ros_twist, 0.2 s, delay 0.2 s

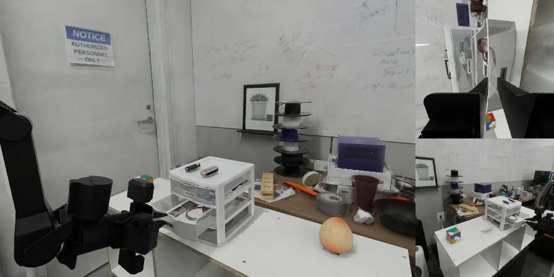R 447 -74 105, 96 0 -26, -26 0 -96, 11. Camera 149 -480 390, 75 64 -19, 64 -77 -4

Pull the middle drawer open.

twist: {linear: {x: -0.060, y: -0.002, z: 0.001}, angular: {x: 0.00, y: 0.00, z: 0.00}}
gripper: {position: 0.006}
